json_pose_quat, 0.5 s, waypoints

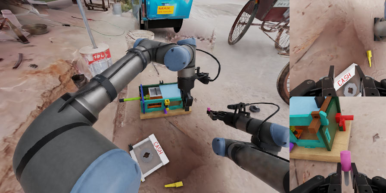R 479 -386 176, 72 33 -61, 32 -94 -14, 16. L 421 -186 302, -39 -17 -91, -92 1 39, 34. Camera 94 4 750, 66 6 -75, 6 -100 -3
{"right": {"position": [0.479, -0.386, 0.176], "rotation": [0.132, -0.889, -0.118, -0.423], "gripper": 0.016}, "left": {"position": [0.421, -0.186, 0.302], "rotation": [0.201, 0.700, -0.681, -0.081], "gripper": 0.034}}

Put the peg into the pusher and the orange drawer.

{"right": {"position": [0.416, -0.247, 0.213], "rotation": [0.233, -0.817, -0.235, -0.472], "gripper": 0.000}}
